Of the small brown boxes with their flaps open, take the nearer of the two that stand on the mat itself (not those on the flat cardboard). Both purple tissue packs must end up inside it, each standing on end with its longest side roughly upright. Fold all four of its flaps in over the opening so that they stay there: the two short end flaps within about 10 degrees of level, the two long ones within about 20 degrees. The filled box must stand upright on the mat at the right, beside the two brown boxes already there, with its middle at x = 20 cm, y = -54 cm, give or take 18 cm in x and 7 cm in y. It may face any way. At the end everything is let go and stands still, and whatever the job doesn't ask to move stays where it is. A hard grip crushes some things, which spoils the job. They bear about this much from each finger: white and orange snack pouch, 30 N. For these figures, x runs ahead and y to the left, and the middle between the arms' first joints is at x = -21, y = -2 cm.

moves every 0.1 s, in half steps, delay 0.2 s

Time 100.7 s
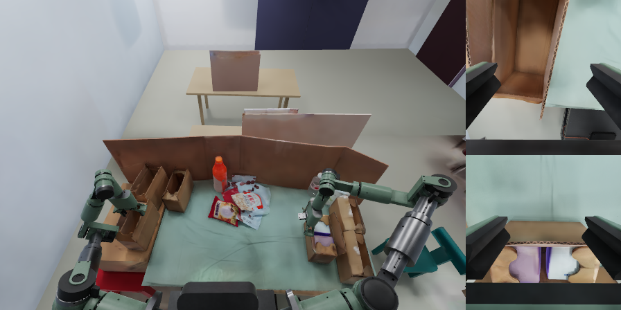C548 R590760364499600499508501600068e663658343 L379746372500600501600500504077e344723344

R503512499
R505524498
R505528498
R505528498
R505526498
R504520500
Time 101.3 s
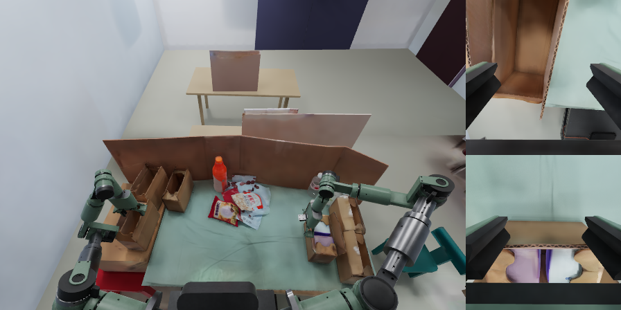C548 R591765364499600500509500600068e663660343 L379746372500600501600500504077e344723344

R513510498
R522502498
R526494499e513482482
R524490498e513480482
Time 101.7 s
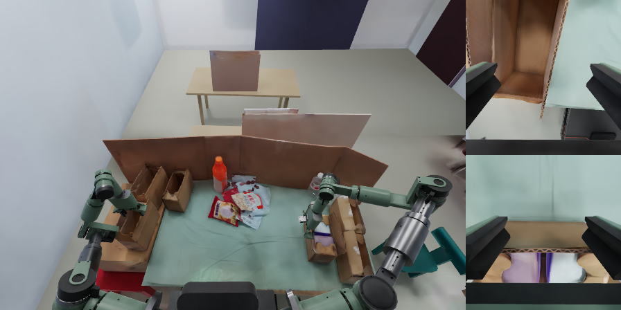C548 R593768364499600500509500600068e664660341 L379746372500600501600500504077e344723344

R520492497
R519496499
R524500498
R529500498
